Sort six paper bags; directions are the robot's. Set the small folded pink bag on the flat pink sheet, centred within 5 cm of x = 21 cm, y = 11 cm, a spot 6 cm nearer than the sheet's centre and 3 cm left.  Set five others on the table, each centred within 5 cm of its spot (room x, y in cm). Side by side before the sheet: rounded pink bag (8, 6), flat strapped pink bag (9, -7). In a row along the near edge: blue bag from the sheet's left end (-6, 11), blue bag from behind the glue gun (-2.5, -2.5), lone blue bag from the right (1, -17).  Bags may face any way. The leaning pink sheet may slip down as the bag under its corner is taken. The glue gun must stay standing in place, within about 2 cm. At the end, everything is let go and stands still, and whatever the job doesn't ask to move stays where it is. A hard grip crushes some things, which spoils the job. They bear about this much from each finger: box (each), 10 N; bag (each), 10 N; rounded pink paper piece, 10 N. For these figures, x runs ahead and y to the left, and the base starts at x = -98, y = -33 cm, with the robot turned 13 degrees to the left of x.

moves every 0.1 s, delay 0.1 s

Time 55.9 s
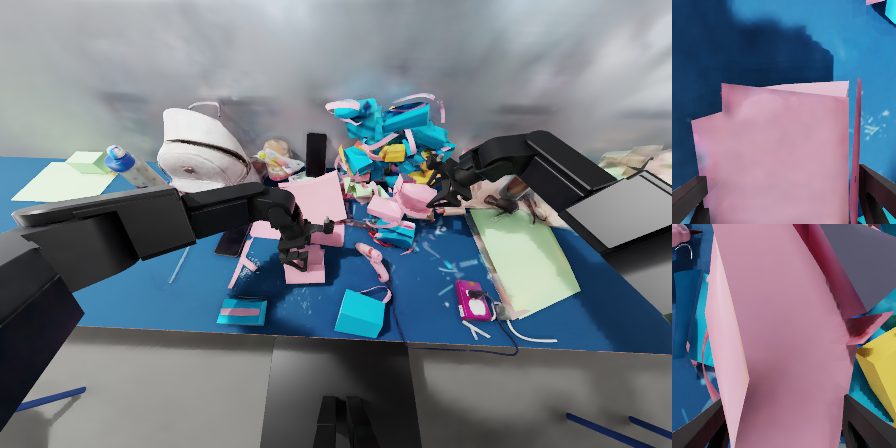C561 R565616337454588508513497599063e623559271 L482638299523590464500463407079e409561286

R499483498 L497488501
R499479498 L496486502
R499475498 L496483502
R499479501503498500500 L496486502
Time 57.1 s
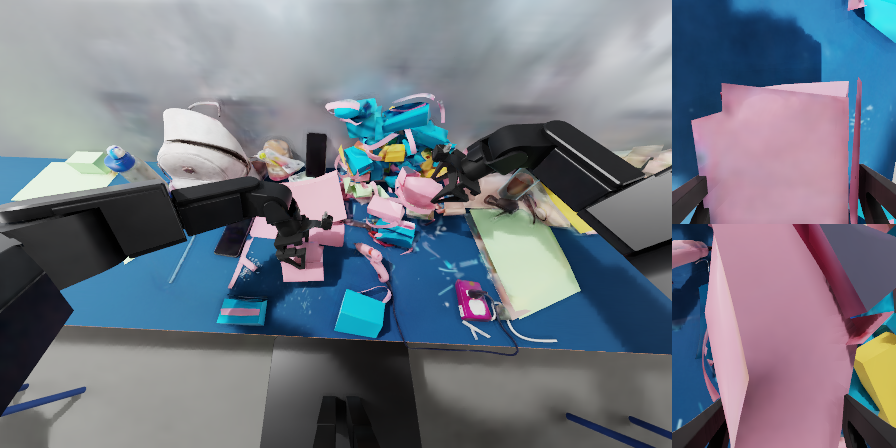C561 R565609336453588510512496599063e626556270 L481633300524590464501463407079e407559286

R501498500 L500498500
R500498500
R499498500
R499498500
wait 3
R492499497500499499500 L493498508
R484499494 L486498516500502500500
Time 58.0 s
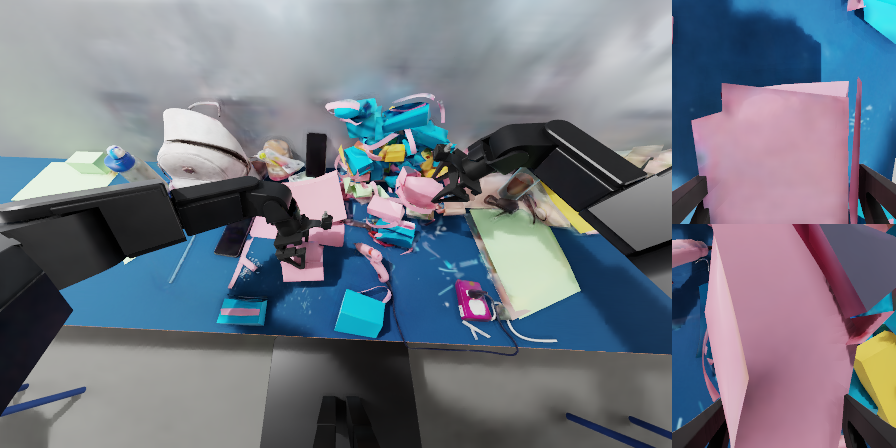C561 R564608336455589510513495599063e626556270 L480632300524590463497462407079e407557286

R476499491500497498500 L477500527500501501500
R474500488499497498500 L472502533500500502500
R473501489499497499500 L477504528
R473501488499496499500 L479503527499499502500
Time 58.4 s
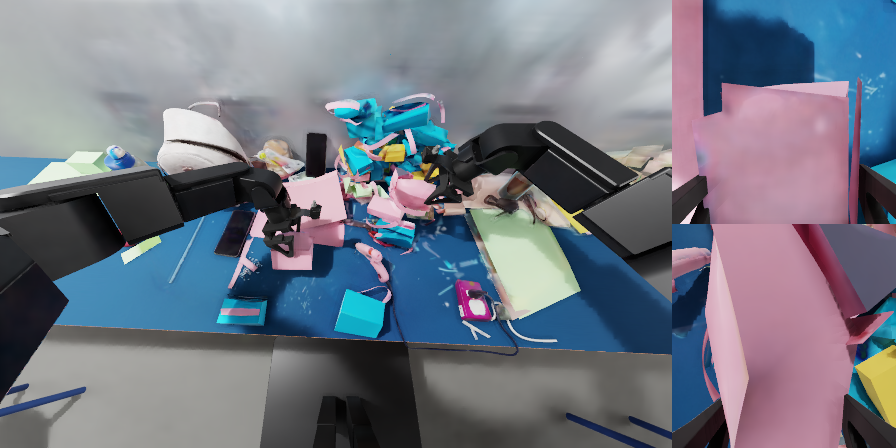C561 R557608333458591509511495599063e624557272 L470631310522590462495463407079e408554289

R473502487499497498500 L478503527498501501500
R471502487499497499500 L479503531500500501500
R468501486499496499500 L478503531500500502500
R468503485499497498500 L475504530499502503500
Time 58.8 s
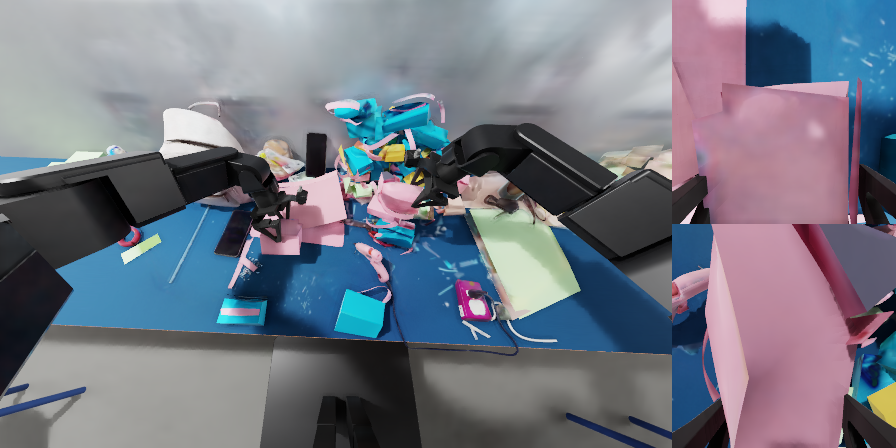C561 R549608331462592509510495599063e621559274 L463631319522589460491461408079e411552292

R467502484499496499500 L477503531
R465502482498496498500 L482512527500499503500
R463503481498497497500 L484520520
R469502484498496499500 L496516512499496499500
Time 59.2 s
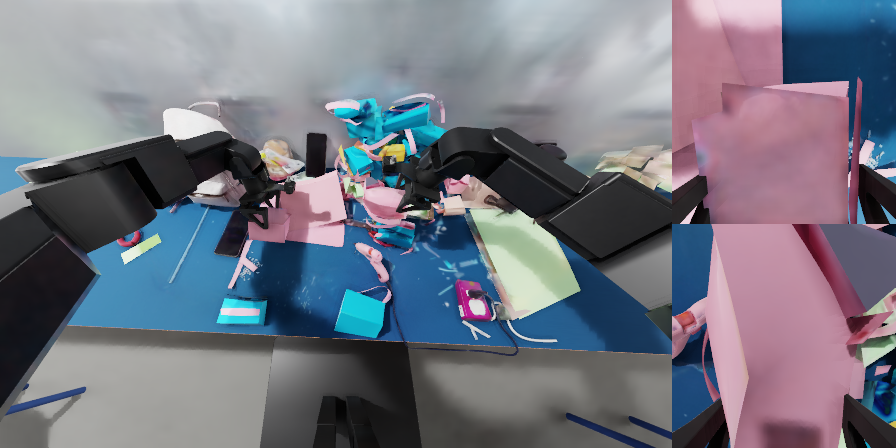C561 R538608326467594507508495600063e616561278 L453633330516591461488463408079e419552297

R469502484498496499500e486499513 L505519501497495498500
R469503485498498497500e484496516 L500523497e519501508
R474499488500496498500 L503515497
R467496489501496500500 L505508501
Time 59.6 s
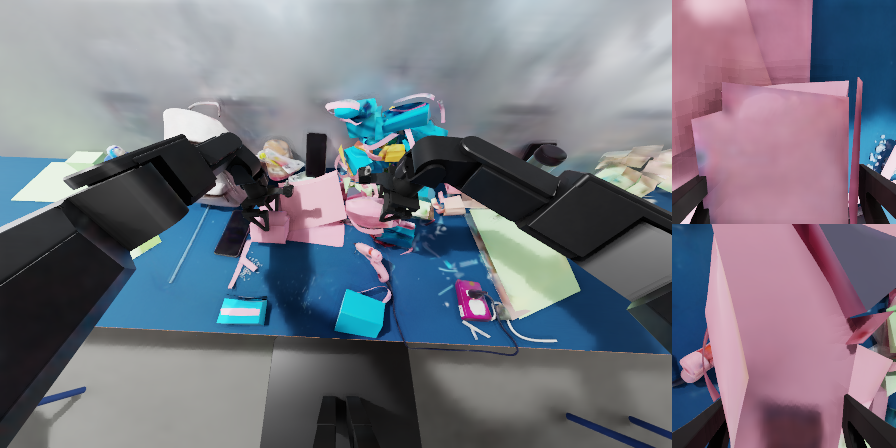C561 R526609321469595504504497600063e609561283 L453641330520589460490461408079e425555299

R468499487500497497500e479497518 L502508500
R471499488500496498500e483491518 L502507499
R472496489501495498500 L502505498500501501514e510492507
R469498488499498497500 L500502499500501502513e508491506
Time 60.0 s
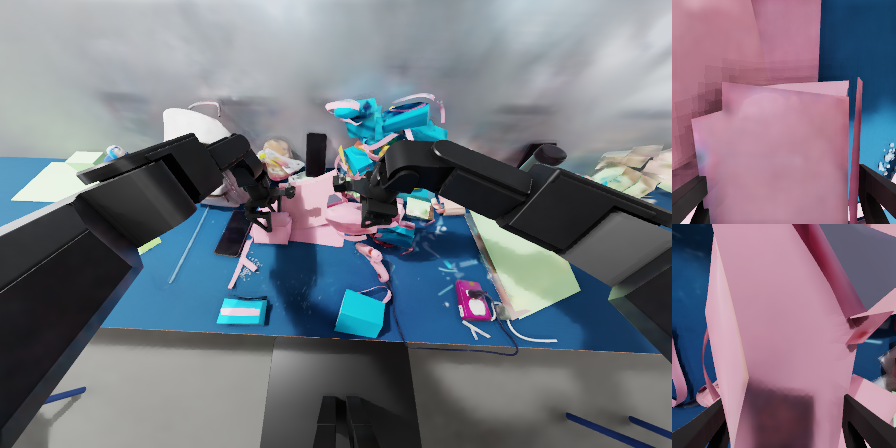C560 R516611318473596504503497600063e601563288 L455644331524589461491462408084e426556300

R471500487499497498500e478492517 L491502497499503505507
R467499486500496499500e476487520 L497502498
R472498490501497496500 L497502498
R475500490500497498500 L502500499
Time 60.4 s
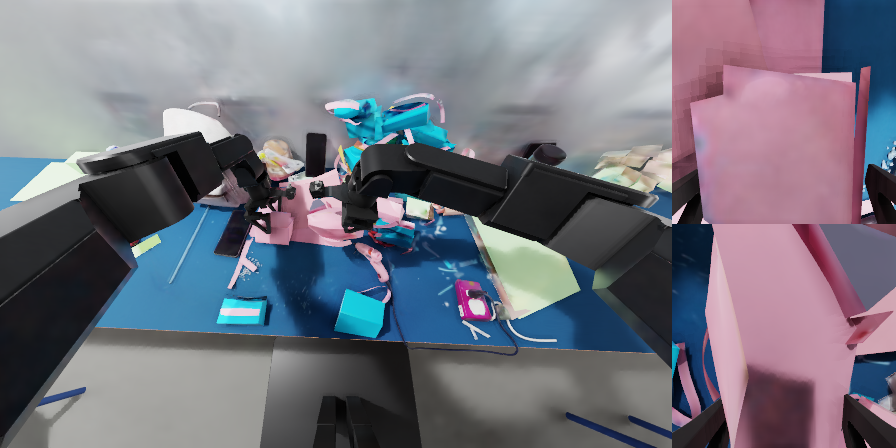C560 R503611313477597503500497600063e591560295 L452645331519589460490461408090e427554302

R469503486499496498500e471492516 L500492502
R470507488499498496500e467488518 L497485506
R478503494500497497500 L497485508e502482507
R472505492499498498500 L496476511e498477507
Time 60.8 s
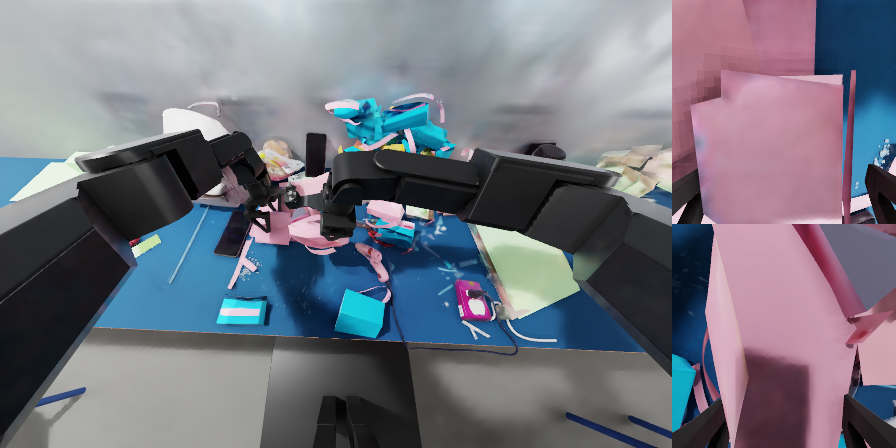C560 R492611308480598501496498600062e580558300 L454640332522589459490460409090e427551303

R471511491499500496500e464493512 L484470509500503505500
R477511493499500497500e469487513 L490475507
R477508494501497497500 L487477501504498500500
R477511496500499496500 L481475492505496499500
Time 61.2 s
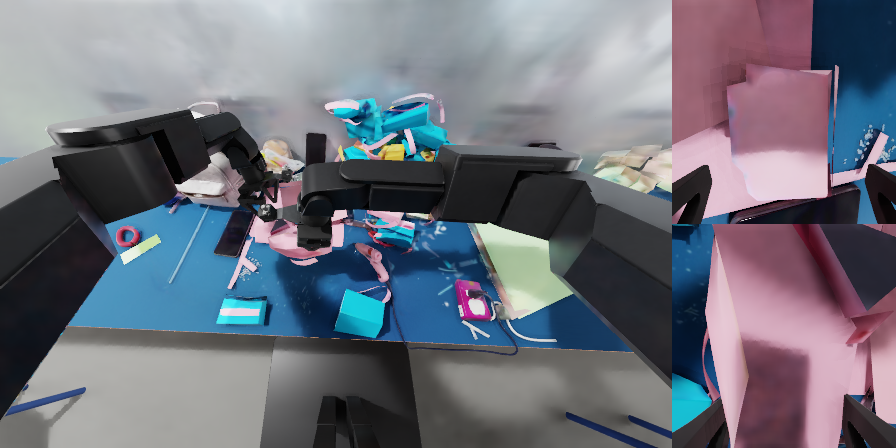C560 R483615304484599499494500600062e568555304 L452630336523590463493464407090e420543302

R479514495499500496500e469494506 L468478486503500502500
R474514492499499497500e465492506 L477480485505496497500
R478514495501498496500 L482485482508494497500e450478471
R479513498 L483486476506496496500e455481470
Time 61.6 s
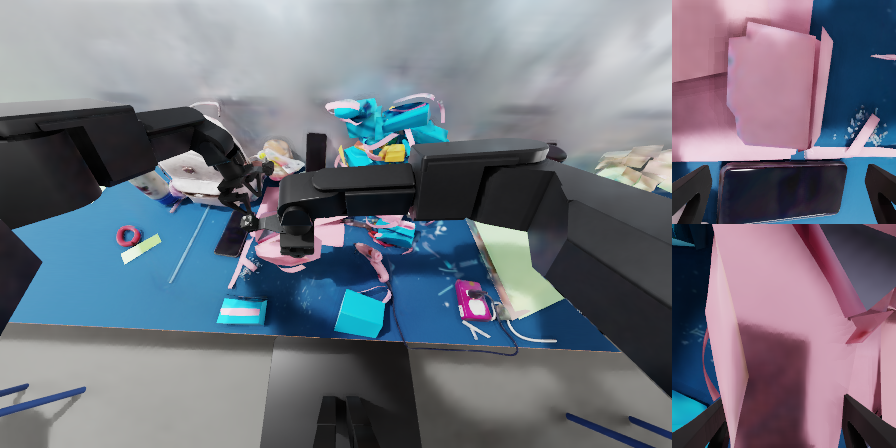C560 R474620301488599498492501600062e558554305 L440624331527593474502473404090e402536293

R484516497500501498500 L476484476506496497500
R487521496500501497500e476500498 L480484478508494496500
R489522494e478499498 L481486479507495496500
R493519497 L478488476507495497500
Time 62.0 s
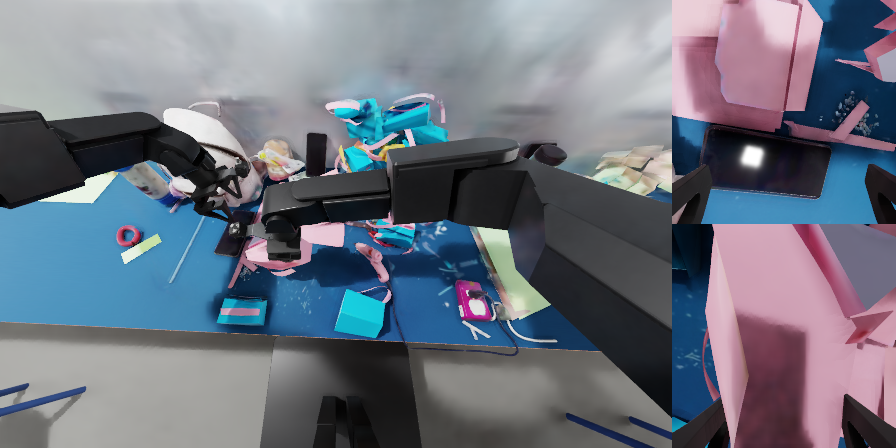C560 R469626298490600498491501600062e550555305 L430618326533594488512484402090e386531279

R494517502 L479489476508494497500
R497517502 L480488477507495497500
R497517498 L482490480505495498500
R497515496 L488491484505496497500
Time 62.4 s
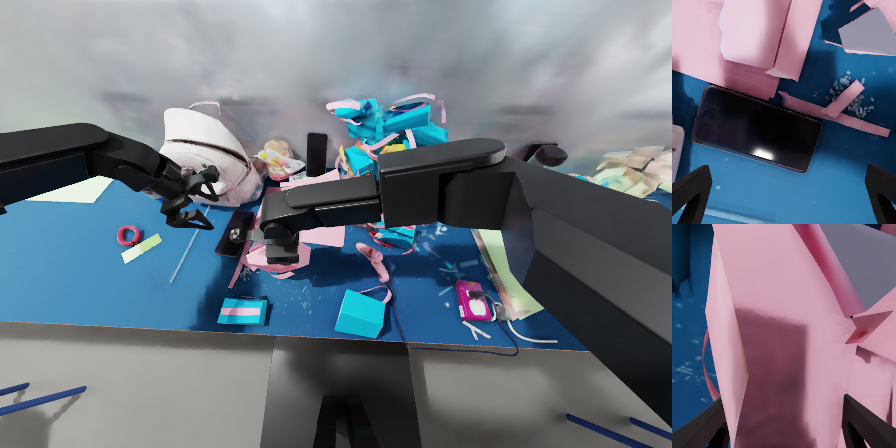C561 R470629299490600499492500600062e549553305 L423612319537593501522493403090e378525264

R497513497 L489492485504498498500
R498511498 L489495487503498499500
R498510498 L493496490503498499500
R498507497 L495497490502499499500
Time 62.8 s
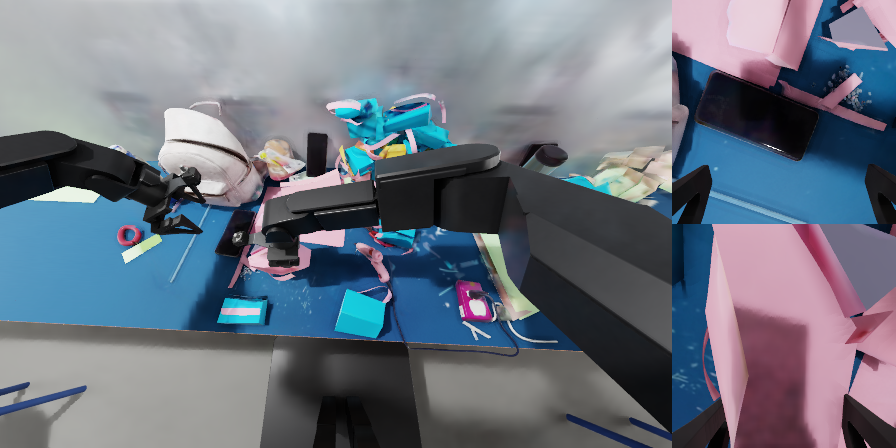C561 R471631300491600499492500600062e549555305 L419610316539592508526497403090e374523257

R497505497 L494497491502499500500
R497504497 L494497493
R497504497 L495497492501499499500
R497504497 L494497493502498499500
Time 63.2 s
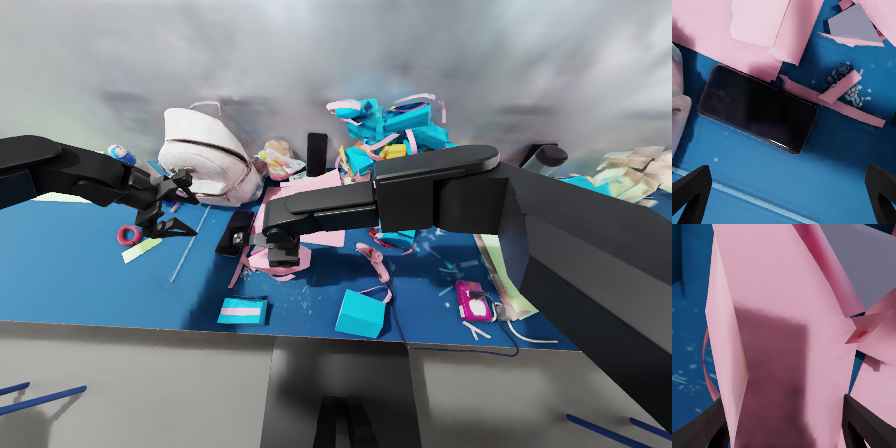C561 R470632299491600499492501600062e548555304 L417609314540591511529499404090e373522254

R498503497 L494498492
L497499493
L500499496
L501500496
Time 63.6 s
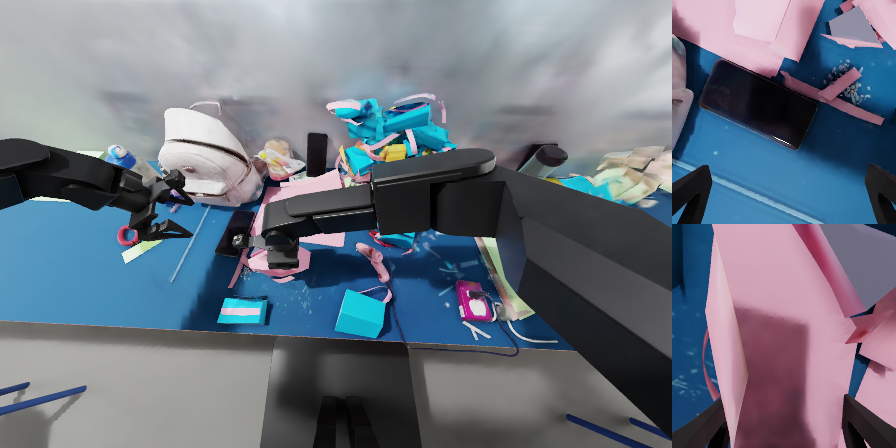C561 R470633299491600499492501600062e548556304 L416608313540591512530500404090e372521252

L500500497
L500500497
L500500497
L500500497
L499499498
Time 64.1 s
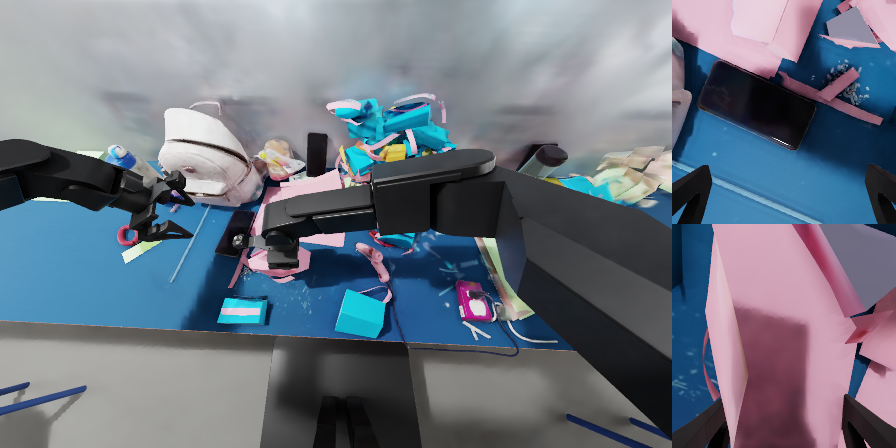C561 R470633299491600499492501600062e548556304 L416608313540591512529500404090e372521252

hold
hold
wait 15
R500498500499499500516
R500498500499499500516
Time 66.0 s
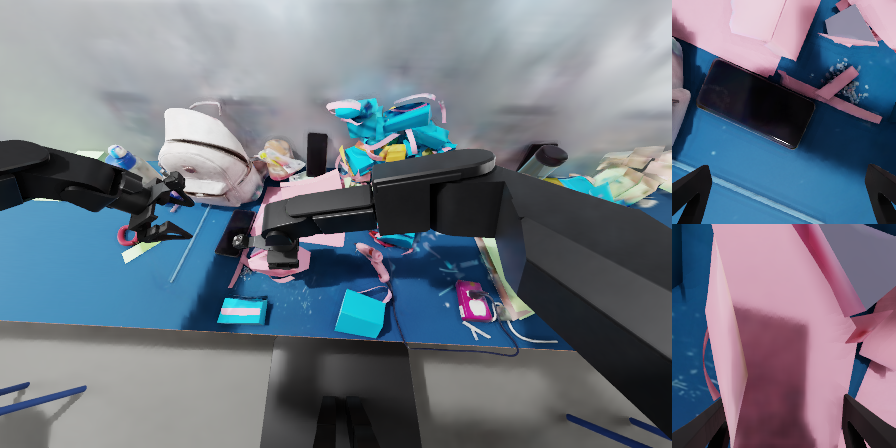C561 R470633298491600498491501600068e548556304 L416608313540591512529500404090e372521252

R500498502500501500510
R499498501
R499498500
R500498500
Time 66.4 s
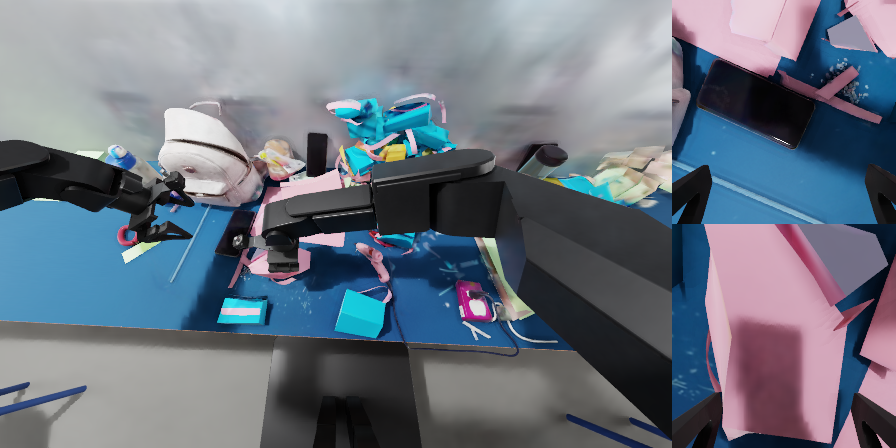C561 R470633299491600498491501600077e548556304 L416608313540591512529500404090e372521252

R501488501
R502477501
R502462501
R501450504
R514458512502502502500
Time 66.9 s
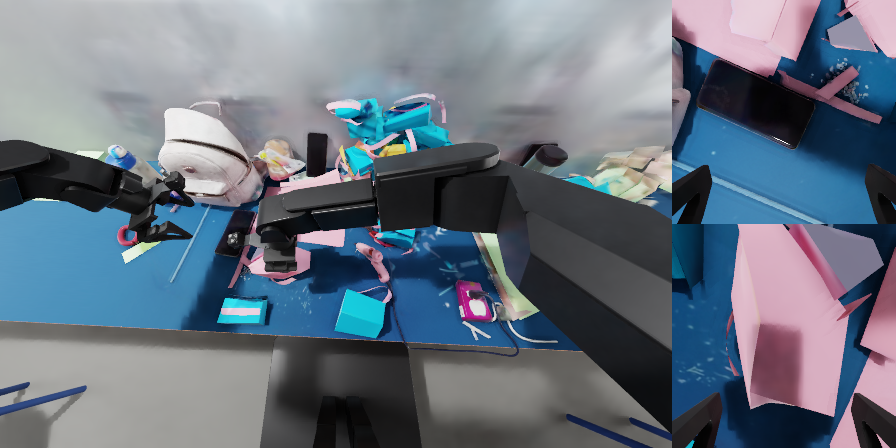C561 R471621299492600498492502600077e552552306 L416608313540591512529500404090e372521251

R525470515502505503500
R529481513501505502500e531478508
R530487515502506502500e530477507
R532491518504505501500
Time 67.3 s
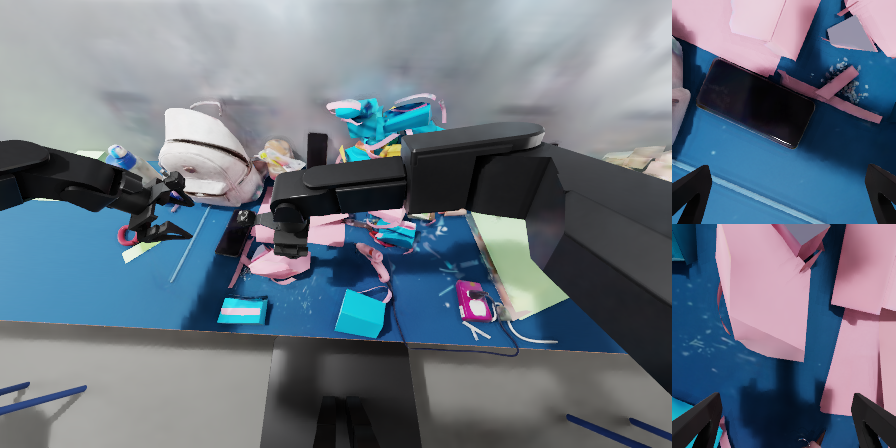C561 R480615305488599501502499600077e563546308 L416608313540591512529500404090e372521252

R535497513502506501500
R526499510501505500500
R523497509501504501500
R525496511502505502500
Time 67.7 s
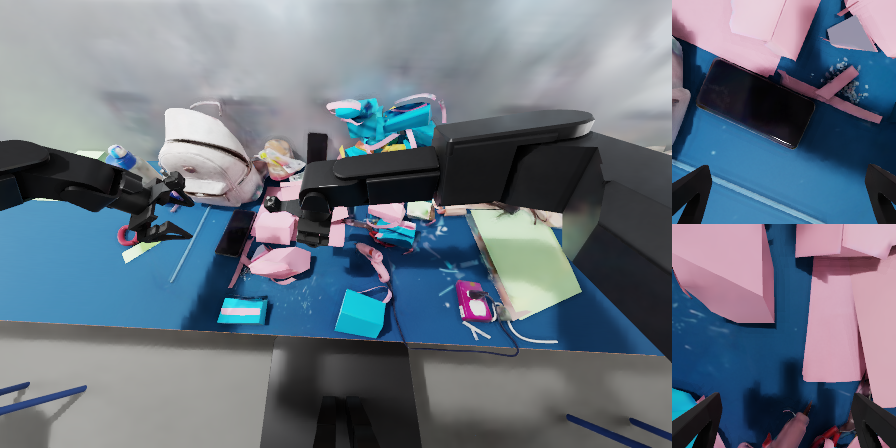C561 R491616310487599503510499600077e573543308 L416608313540591512529500404090e372521251

R535497516502507502500e535490496
R527497513502505501500e525490497
R523494512502504501500
R524494512502505502500
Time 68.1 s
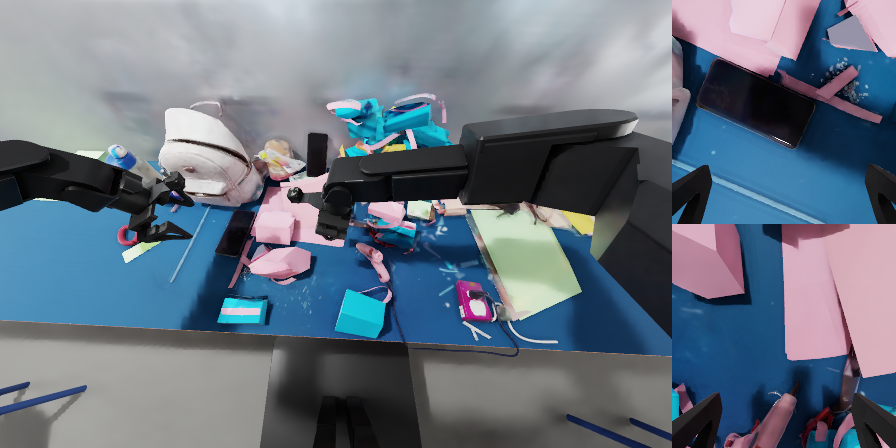C561 R499616315486599505517497598077e582542306 L416608313540591512529500404090e372521251

R535495517502508502500
R528495514502506501500
R523494512502505501500
R522493513502505503500
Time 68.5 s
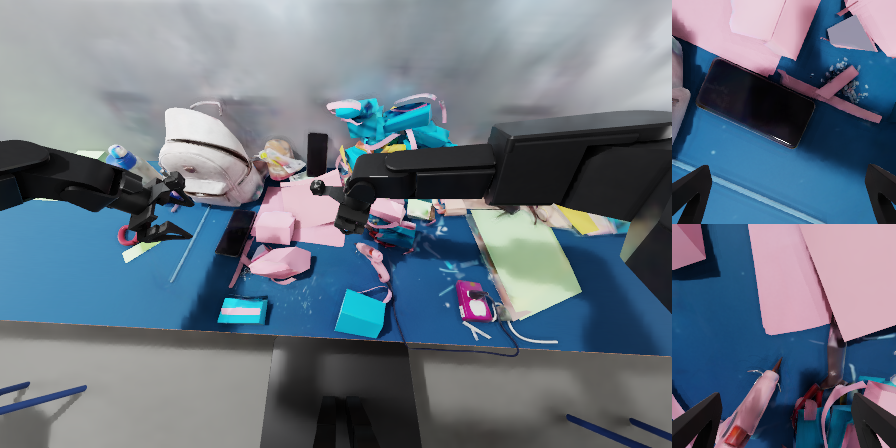C561 R511617319485599507526497596077e591541303 L416608313540591512529500404090e372521251

R532493518503507502500
R528495514502506500500
R523494514502505501500e521498490
R523493517503506503500e522498488
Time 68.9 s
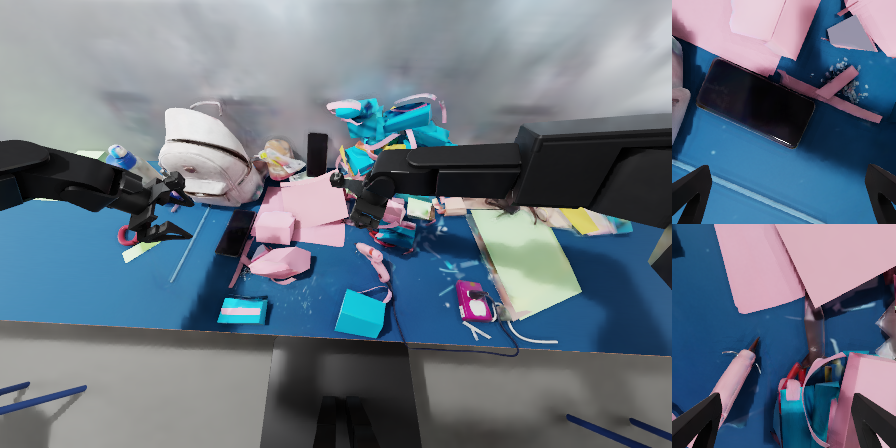C561 R520617324484598510533495594077e599540300 L416608313540591512529500404090e372521251

R535496520503510503500
R530502512501507500500
R524501511501506500500
R519499511501505501500
